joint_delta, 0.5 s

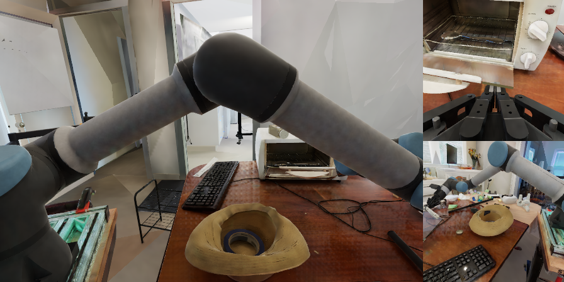R joints -191 -24 57 -124 -35 -87, 871 175 117, 17 80 -58, 98 -21 -1, 1. Camera 269 -379 455, 23 93 -28, 97 -25 -5

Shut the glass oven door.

R518489484481503549499
